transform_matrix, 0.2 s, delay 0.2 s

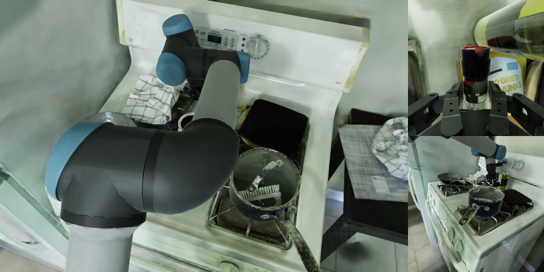R 793 185 54, 1 -34 -94, -4 -94 34, 37. Camera 147 -2 778, 57 19 -80, 31 -95 0
matrix: 0.999 -0.036 0.011 0.793 -0.030 -0.940 -0.340 0.185 0.023 0.340 -0.940 0.054; gripper: 0.037

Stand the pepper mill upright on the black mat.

matrix: 0.991 -0.095 0.096 0.791 -0.051 -0.919 -0.390 0.189 0.125 0.381 -0.916 0.079; gripper: 0.000
